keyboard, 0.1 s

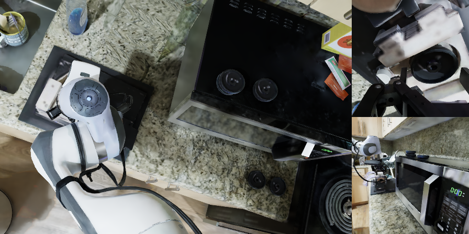R -78 914 242, -17 96 23, -80 0 -60, 73. Camera 1006, 24 95 22, 97 -24 0

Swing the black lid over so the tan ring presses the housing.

> d1 r11 s2 l1 x1
